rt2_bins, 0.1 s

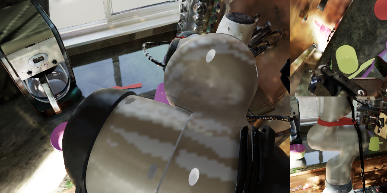R 356 -373 340, -3 2 -100, 85 52 -1, 88. Camera -6 -8 1007, 56 -20 -80, -33 -94 0

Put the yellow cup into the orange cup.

0 130 124 127 127 128 125 0
